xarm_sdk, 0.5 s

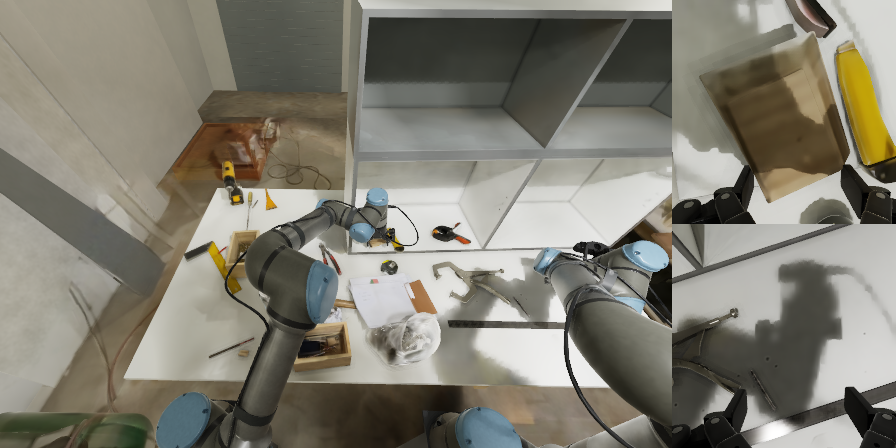R 432 -748 160, 33 -8 -94, -24 -97 0, 88. L 671 -157 48, 14 -14 -98, -3 -99 14, 79. Camera -88 1 966, 69 2 -73, 4 -100 1
right.set_servo_cartesian([432.2, -748.0, 160.4, 179.9, -19.7, -14.1])
right.set_gripper_position(849)
left.set_servo_cartesian([670.8, -157.5, 48.4, 172.0, -8.2, -0.3])
left.set_gripper_position(767)

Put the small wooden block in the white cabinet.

right.set_servo_cartesian([432.1, -748.2, 160.3, 180.0, -19.7, -14.2])
right.set_gripper_position(846)
left.set_servo_cartesian([669.5, -157.1, 35.3, 172.1, -7.7, -0.4])
left.set_gripper_position(850)
